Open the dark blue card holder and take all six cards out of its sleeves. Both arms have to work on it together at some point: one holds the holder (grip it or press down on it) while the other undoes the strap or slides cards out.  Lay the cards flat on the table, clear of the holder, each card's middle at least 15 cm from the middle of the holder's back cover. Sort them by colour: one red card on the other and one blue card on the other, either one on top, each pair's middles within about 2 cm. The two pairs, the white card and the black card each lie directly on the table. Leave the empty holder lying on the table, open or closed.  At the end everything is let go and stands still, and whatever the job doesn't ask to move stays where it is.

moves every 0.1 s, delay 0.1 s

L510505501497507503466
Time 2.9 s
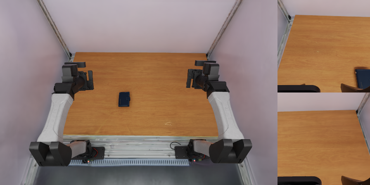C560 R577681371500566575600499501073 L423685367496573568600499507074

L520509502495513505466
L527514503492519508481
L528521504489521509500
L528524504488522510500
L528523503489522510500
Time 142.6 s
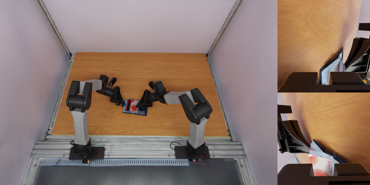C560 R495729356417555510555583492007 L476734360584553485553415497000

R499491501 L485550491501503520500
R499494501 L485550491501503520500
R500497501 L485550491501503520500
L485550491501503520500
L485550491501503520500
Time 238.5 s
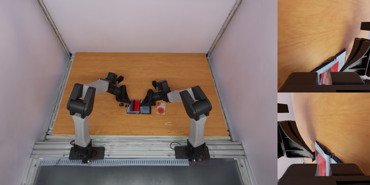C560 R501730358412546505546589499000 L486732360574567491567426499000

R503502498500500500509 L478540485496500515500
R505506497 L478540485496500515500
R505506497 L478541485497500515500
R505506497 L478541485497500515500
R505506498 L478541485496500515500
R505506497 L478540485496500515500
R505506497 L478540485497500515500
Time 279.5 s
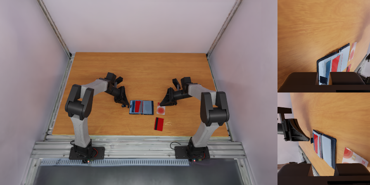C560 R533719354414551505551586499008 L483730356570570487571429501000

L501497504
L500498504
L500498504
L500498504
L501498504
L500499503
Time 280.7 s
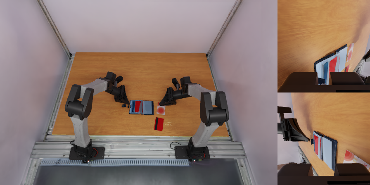C560 R530719356414550506550586503008 L484729358572569489569428499000

R467515496492501502500 L515503491497498502500
R468522496491502502500 L513506489496498502500
R472524493490502501500 L509507489496498502500
R479522489489503499500 L504512487495498503500
R485518490490503499500 L501517486494498503500
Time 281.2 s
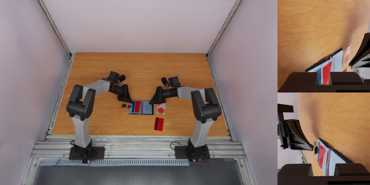C560 R515724359411546505547588507008 L489728359573568492568427497000

R487516493492503498500 L499520486494498504500
R487516492493503498500 L498522486494499505500
R490514492494502498500 L497521485493499505500
R494512492495502499500 L498520485493499505500
R498511493495502499500 L496524484493499507500
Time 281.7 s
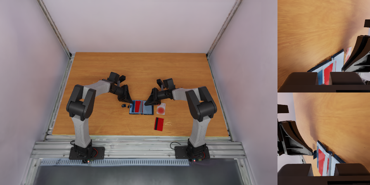C560 R509727359412547504547588503008 L489730360573568494568427497000

R500510493496502499500 L494527483493499508500
R501510492496501499500 L493529483492499509500
R501510491496501499500 L493530482492499509500
R502510491496500499500 L493530482492499509500
R502509491497500499500 L492531481491500509500
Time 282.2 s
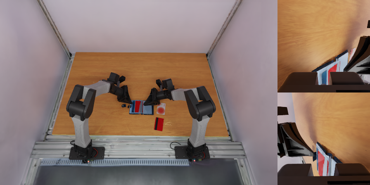C560 R507728359412547505547588502008 L488732360570571495571430497000

R501508492497500499500 L492532480491500509500
R501508492497500499500 L493531480491500508500
R502508492497500499500 L494527481492500507500
R502507493 L495525481493501506500
R502507493 L496524481493501506500
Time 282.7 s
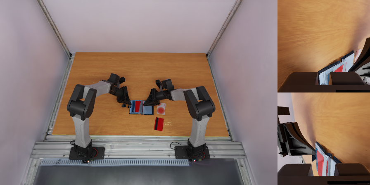C560 R507728359412547504547588501008 L487735359567574494574433499000

R502507493 L496524481493501506500
R502507493 L496524481493501506500
R502505495 L496524482493501506500
R501502498 L495523482493501505500
L496523482493501505500
L496522482493501505500
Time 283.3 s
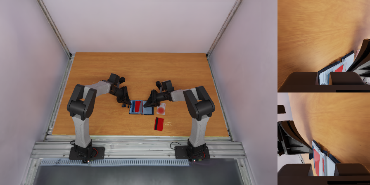C560 R508730357412548503548588499008 L487735359567574494574433499000

L496522482493501505500
L496522482493501505500
L496522482493501505500
R499500500 L496522482493501505500
R497501500 L496522482493501505500
R496502500 L496522482493501505500
R496503499 L496522482493501505500
R496504499 L496522482493501505500
R496504500 L496522482493501505500
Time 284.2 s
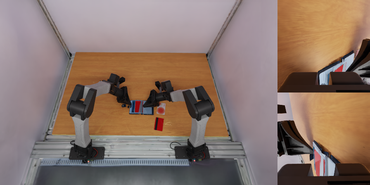C560 R506730357412548504548588500008 L487735359567574494574432499000

R497503500 L496522482493501505500
R498503500 L496522482493501505500
R499503500 L496522482493501505500
R499502500 L496522482493501505500
R499502500 L496522482493501505500
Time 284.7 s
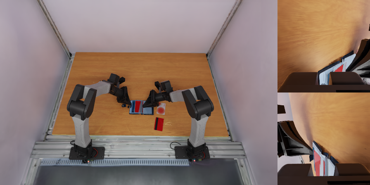C560 R506731357412548504548588499008 L487735359567574494574432499000

R500502500 L496522482493501505500
R500502500 L496522482493501505500
R499502500 L496522482493501505500
L496522482493501505500
L496522482493501505500
R499501500 L496522482493501505500
R498500500 L496522482493501505500
R498500500 L496522482493501505500
R498500500 L496522482493501505500
L496522482493501505500
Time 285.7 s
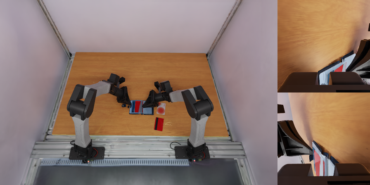C560 R505731357412548503548588499008 L487735359567574494574432499000

R500499502 L496522482493501505500
R500499503 L496522482493501505500
R500499503 L496522482493501505500
R501499503 L496522482493501505500
R500499503 L496522482493501506500
R500499503 L496522482493501505500
R500499502 L496522482493501505500
R500499502 L496522482493501505500
R500499502 L496522482493501505500
R500499502 L496522482493501505500
R500499502 L496522482493501505500
R500499502 L496522482493501505500
R500499502 L496522482493501505500
R500499502 L496522482493501505500
R500499502 L496522482493501505500
R500499502 L496522482493501505500
R500499502 L496522482493501505500
L496522482493501505500
L496522482493501505500
L496522482493501505500
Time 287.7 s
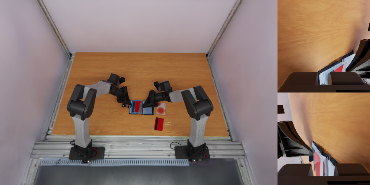C560 R505731357412548504548588499008 L487735359568574494574432499000

L496522482493501505500
R501499500500500501492 L496522482493501505500
R501499500500500501492 L496522482493501505500
R500498499 L496522482493501505500
R499499498 L496522482493501505500
R499499498 L496522482493501505500
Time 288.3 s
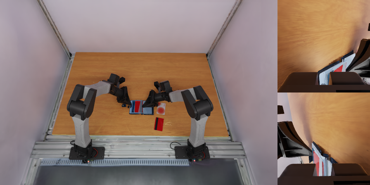C560 R505731357413548504548587499002 L487735359568573494574432499000

R500499498 L496522482493501505500
L496522482493501505500
L496522482493501506500
R500499498 L495522482493501506500
L496522482493501506500
R500500498 L496522482493501506500
L496522482493501506500
L495522482493501506500
R501500498 L495522482493501506500
L496522482493501506500
R500500498 L496522482493501506500
R500500498 L496522482493501506500
R501500498 L496522482493501506500
L495522482493501506500
L495522482493501506500
R500500498 L496522482493501506500
R500500498 L496522482493501506500
L496522482493501506500
L495522482493501506500
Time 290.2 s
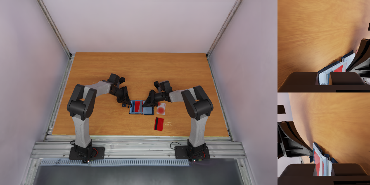C560 R505731357412548504548588500002 L487735359568573494573432499000

L495522482493501506500
R503500498 L496522483493501506500
R505500499 L496522483493501506500
R507500499 L495522483493500506500
R509499499 L495522483493500506500
R509499500 L495522483493500506500
R510499501 L495522484493500506500
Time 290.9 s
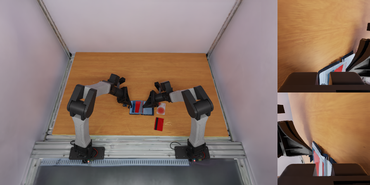C560 R506731356412547502547588498002 L487735358568573494573432499000

R512499502 L494522486494500506500
R512499503503501499498 L493521487495500506500
R510499504503501498498 L492521489495500507500
R508499505503502498498 L492521490496500507500
R507498506503502498498 L492521492496500507500
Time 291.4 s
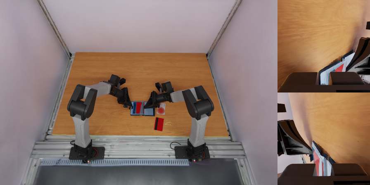C560 R507731355411546501546589498002 L488735357569572492572431501000

R507498506503502498498 L491521492496500507500
R507498507503502498498 L491521492496500507500
R505498507504502498498 L492520493497500507500
R504499507504502498498 L491520493498500507500
R504499507503502498498 L491520493497500507500
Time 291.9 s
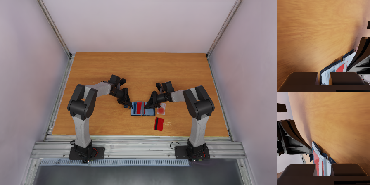C560 R508731355411547500547588498002 L488735356569572491572431501000

R503499507503502498499 L491520493497500508500
R502500506502502499499 L491520493498500508500
R499499504 L491520494498500507500
R497499502 L491520494498500508500
R497499502 L491520493497500508500
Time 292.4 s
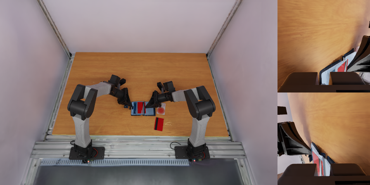C560 R510731356412548502548588498001 L488735356569572491572431501000

R497499502502500500514 L491520493498500508500
R497499501501500500509 L491519494498500507500
R498499500501500500507 L491519494498500508500
R499504499 L491520493498500508500
R498501496 L491520494498500508500
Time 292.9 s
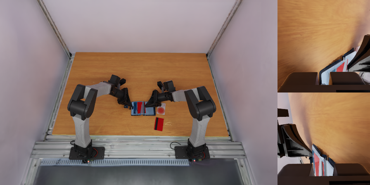C560 R510731357413548505548587500006 L488735356569572491572431501000

R499501496 L491520494498500508500
R499501497 L491520494498500508500
R498501495 L491520494498500508500
R497501493498497501500 L491519494498500508500
R496501491497497501500 L491519494498500508500
R495500489497496501500 L491519494498500507500
R495500490497496501500 L491519494498500507500
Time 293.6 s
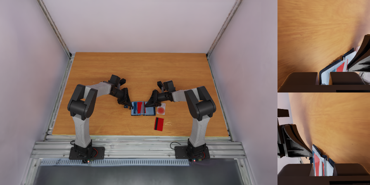C560 R510731358413548505548588501006 L488735356569572491572431501000

R496500491498497501500 L491520493498500508500
R497500493498497501500 L491519494498500508500
R497500493498497501500 L491519494498500508500
R497500493498497501500 L491519494498500508500
R497500493498497501500 L491519494498500507500
R498500494 L491519494498500507500
R498500496 L491520494498500508500
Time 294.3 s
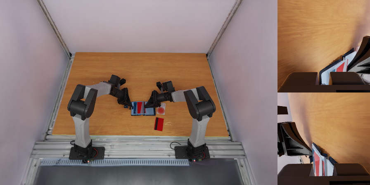C560 R509731356413549503549587500006 L488735356569572491572431501000

L491520494498500508500
L491520493498500508500
L491520494498500508500
L491520494498500508500
L491520494498500508500
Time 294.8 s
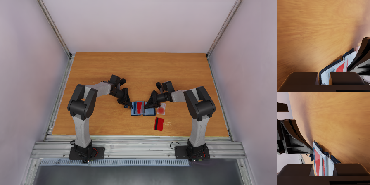C560 R508731355412548501548588501006 L488735356569572491572431501000

L491519494498500508500
L491520494498500508500
L491520494498500508500
L491519494498500508500
L491520494498500508500
R499500502 L491519494498500507500
R499501502 L491520494498500508500
R498501502 L491520494498500508500
R498501502 L491519494498500508500
R499501502 L491519494498500508500
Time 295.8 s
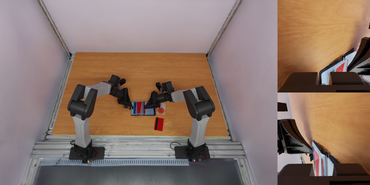C560 R508731355412547501547588500006 L488735356569572491572431501000

R499501502 L491520494498500508500
R499501502 L491519494498500507500
L491520494498500508500
L491520494498500508500
L491520494498500508500
L491519494498500508500
R500500501501501499494 L491519494498500508500
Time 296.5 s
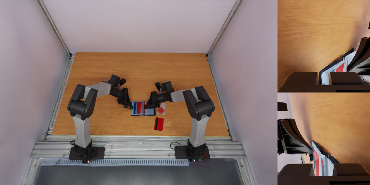C560 R508731355412547501547588500006 L488735356569572491572431501000

R500501501500501499494 L491520494498500508500
L491520494498500507500
L491519494498500508500
L491520493498500508500
L491519494498500508500
L491520494498500508500
L491519494498500508500
L491519494498500508500
L491519494498500507500
L491519494498500507500
L491520494498500508500
L491520494498500508500
R504499500 L491519494498500508500
R507498500 L491520494498500508500
R510498500 L491519494498500508500
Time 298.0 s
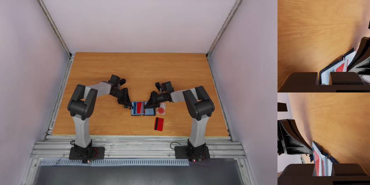C560 R508731355412547501547588500003 L488735356569572491572431501000

R512498499 L491520494498500508500
R513497499 L491520494498500508500
R515497499 L491519494498500508500
R517497499 L491520494498500508500
R517497500 L491520494498500508500
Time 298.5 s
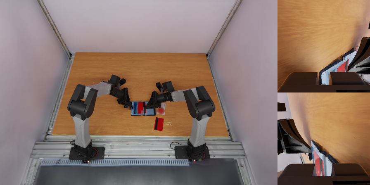C560 R510731355412548500548588499003 L488735356569572491572431501000

R514497500 L491520494498500508500
R511498500 L491520494498500508500
R508498500 L491520494498500508500
R508498500 L491520494498500508500
R508498500 L491519494498500508500
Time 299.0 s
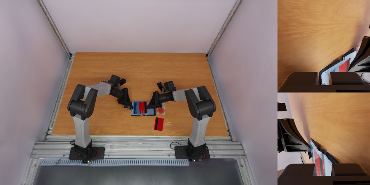C560 R511731355412548500548588499003 L488735356569572491572431501000

R508498500 L491520494498500508500
R506498500 L491520494498500508500
R504498499 L491520494498500508500
R502498498 L491519494498500508500
R501498498 L491519494498500508500
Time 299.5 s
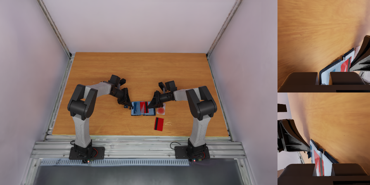C560 R513731355412548501548588500003 L488735356569572491572431501000

R499498497 L491520494498500508500
R499498497 L491520494498500508500
R499498497 L491519494498500508500
R498498498 L491519494498500508500
R498498498 L491519494498500507500
R498498498 L491520494498500507500
R498499498 L491520494498500508500
R498499498 L491520494498500508500
R499499498 L491519494498500508500
R499499498 L491519494498500508500
R499499498 L491520494498500508500
R499499499 L491519494498500508500
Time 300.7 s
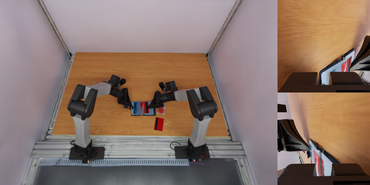C560 R514731355413549502549587500003 L488735356569572491572431501000

L491520494498500508500
L491519494498500508500
L491520494498500508500
L491520494498500508500
L491519494498500507500
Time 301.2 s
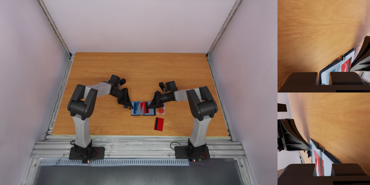C560 R514731355412548501548588500002 L488735356569572491572431501000

L491519494498500508500
R505499501 L491520494498500508500
R510499500 L491520494498500508500
R515498500 L491519494498500508500
R517497501 L491520494498500508500
R518494502504499500498 L491519494498500508500
R518492504506499500498 L491519494498500508500
R519488505507499498498 L491520494498500508500
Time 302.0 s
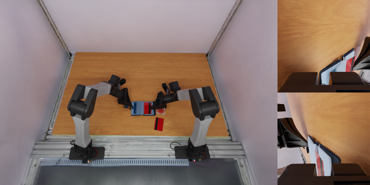C560 R519730353412548499548588495002 L488735356569572491572431501000

R520485507507499496499 L491519495498500507500
R521486499509499496499 L491519494498500507500
R522490494511500497499 L491519494498500508500
R521494483510501497500 L491520494498500508500
R520501471505501497500 L491519494498500508500
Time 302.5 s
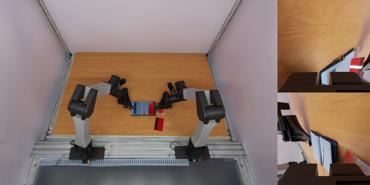C560 R527725350413549501548587496000 L488735356569572491572431501000

R517504466503501497500 L491519494498500508500
R516505467503501497500 L491520494498500508500
R514505468503501498500 L491519495498500507500
R512506472503501498500 L491519494498500508500
R509506478503501498500 L491520494498500508500
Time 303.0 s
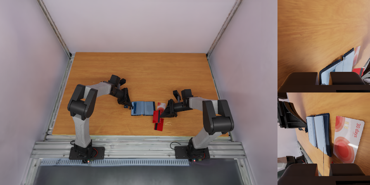C560 R533725335413549504549587495000 L488735356569572491572431501000

R508508484503500498500 L491519494498500507500
R507510488503500498500 L491519494498500508500
R506511491504500498500 L491520494498500508500
R505509492504500498500 L491520494498500508500
R505508495504500498500 L491519494498500508500
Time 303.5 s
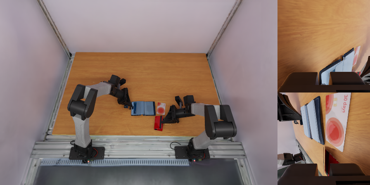C560 R535728328413549505549587494000 L488735356569572491572431501000

R505507496503500498500 L491519494498500508500
R504509498503500498500 L491520494498500508500
R503510500503500498500 L491519495498500507500
R503511501503500498500 L491519494498500508500
R503510500 L491520494498500508500
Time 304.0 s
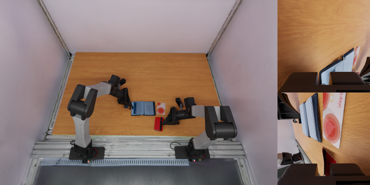C560 R536729327413549507549587496000 L488735356569572491572431501000

R503509499 L491519494498500507500
R504508499499500497500 L491519494498500508500
R504508499499500497500 L491520494498500508500
R503508499499500497500 L491520494498500508500
R503508499499500497500 L491519494498500508500
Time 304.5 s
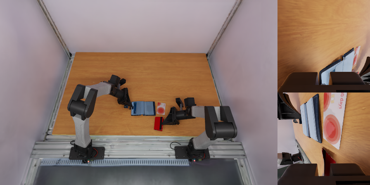C560 R536730327413548508548588497000 L488735356569572491572431501000

R503507499 L491520494498500508500
R503506500 L491519494498500508500
R503505500 L491519494498500508500
R502504500 L491519494498500508500
R501503500 L491519495498500507500
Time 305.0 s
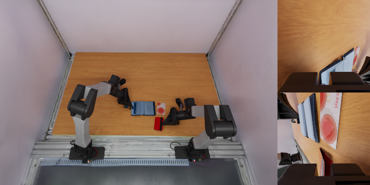C560 R536731326413549507549587497000 L488735356569572491572431501000

R501502500 L491519495498500507500
L491519494498500508500
L491520494498500508500
L491519495498500507500
L491519494498500508500
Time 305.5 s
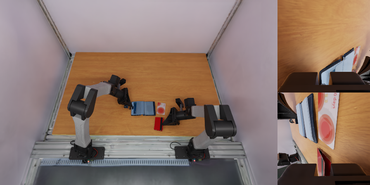C560 R536732327414551507551586497001 L488735356569572491572431501000

R500500500500500500514 L488520495498500508500
R500499500500500500509 L484520496498500507500
R505498500500500501507 L481519497498500507500
R509497499 L478519498498500507500
R510485502 L477519498498500508500
R508474507505498502500 L475519500499500508500
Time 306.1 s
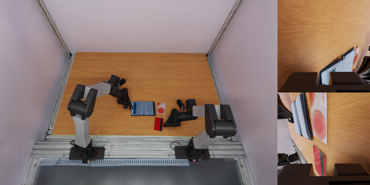C560 R539732324415552505552585491007 L488735356569571490572430501000

R499462514509498502500 L474519503500499508500
R491455520513499502500 L473519505500499508500
R488461532511498503500 L472519506501499508500
R487470540505498503500 L472519508502499509500
R489480540502498503500 L473519509503499510500
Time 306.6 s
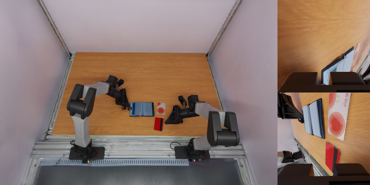C560 R539722327415553506553585497007 L485735354571569486570429503000

R488485539501498503500 L476519509503499510500
R487488537501497503500 L478519510504499510500
R486489537501497503500 L479519510504498511500
R489489527501498503500 L478519510504498511500
R490490522501499503500 L478519510504498511500
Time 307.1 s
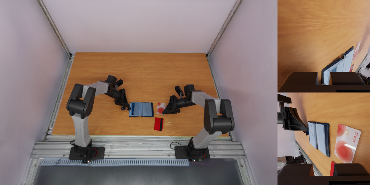C560 R536720342415553503553585499007 L484735354571569486570428503000

R490490520501499503500 L478520510504498511500
R489491521501498503500 L478520510504498511500
R489490520501498503500 L478519509503498511500
R490490517501499503500 L478519509503498511500
R491490515501499503500 L479519510504498511500
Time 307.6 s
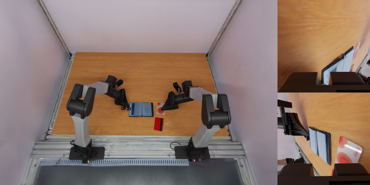C560 R535721348415553502553585499007 L484735354571569486570428503000

R491490515501499503500 L479520510504498511500
R491491515501499503500 L478520510504498511500
R490490515501499503500 L478519509503498511500
R491490511500499503500 L478519509503498511500
R492490509501499503500 L478519510504498511500
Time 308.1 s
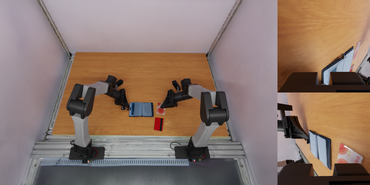C560 R534721351415553502553585500007 L484735354571569486570428503000

R493490507501499504500 L479520510504498511500
R493490506501499504500 L479519510504498511500
R493490506501499504500 L478519509503498511500
R493489507501499504500 L478519509503498511500
R493490505501499503500 L479519510504498511500
